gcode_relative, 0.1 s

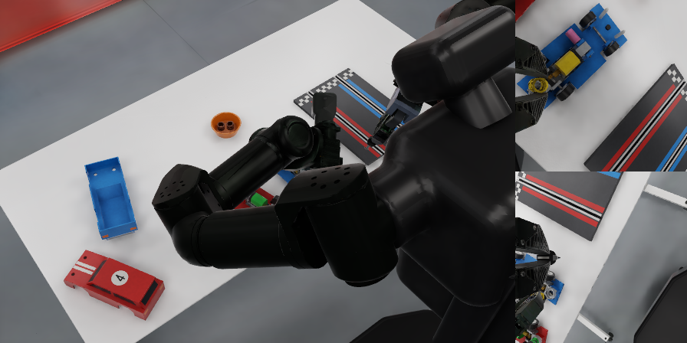R 312 -174 142, 29 17 -94, -51 86 0, 7. L 363 -49 59, 38 -27 -88, -63 -77 -3, 19. Camera -280 566 1170, 51 -36 -78, -59 -81 -1

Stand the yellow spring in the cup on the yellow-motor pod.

T1 G91 G1 X0.0 Y0.0 Z0.0 A0.0 B0.0 C0.0 S0.0
T2 G91 G1 X-1.1 Y-0.9 Z-1.3 A0.0 B0.0 C0.0 S6.2
